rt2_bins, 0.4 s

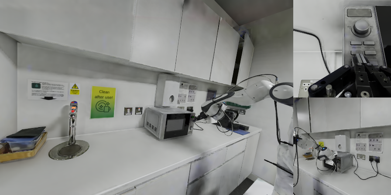R 642 -101 169, 71 -2 -70, 3 100 0, 0. Camera -21 912 461, 85 -51 -9, -50 -86 11

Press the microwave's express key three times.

0 126 128 128 128 128 128 254
